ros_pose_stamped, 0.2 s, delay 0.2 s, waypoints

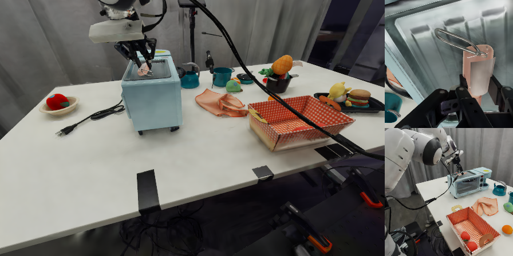R 740 315 219, 31 -22 -93, 48 87 -4, 32. Camera 141 390 382, 73 -31 -61, -41 -91 -2
pose: {position: {x: 0.7402, y: 0.3146, z: 0.2187}, orientation: {x: 0.241, y: 0.951, z: -0.069, w: 0.178}}
gripper: {position: 0.0322}

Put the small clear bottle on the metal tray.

pose: {position: {x: 0.7344, y: 0.3083, z: 0.2356}, orientation: {x: 0.249, y: 0.950, z: -0.070, w: 0.176}}
gripper: {position: 0.0459}
